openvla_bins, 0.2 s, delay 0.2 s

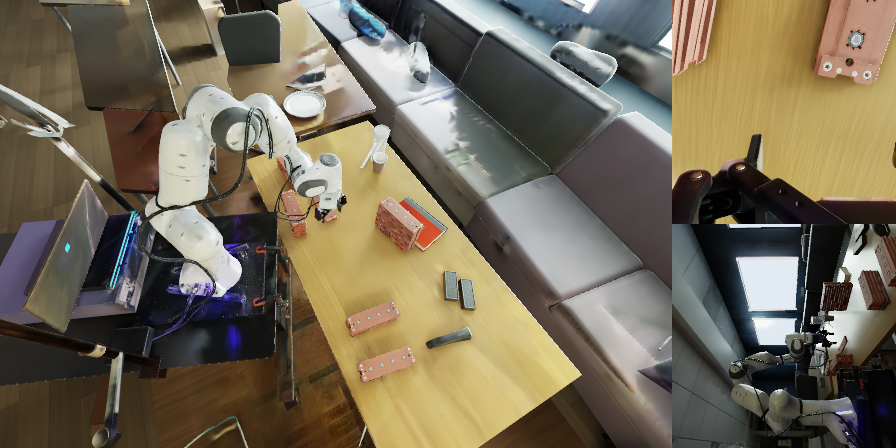R -21 -32 1298, 0 54 84, 79 -51 33, 89. Camera 1173, 1 -54 -84

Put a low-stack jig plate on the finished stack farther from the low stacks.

120 113 144 129 132 135 254
